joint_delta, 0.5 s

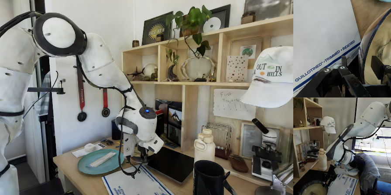R joints -21 19 17 -134 58 156 -27, 550 8 70, 27 42 -87, 46 74 50, 46. Camera 88 -553 497, 65 75 -12, 76 -66 0

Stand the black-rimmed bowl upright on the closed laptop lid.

R500498501498501500499460
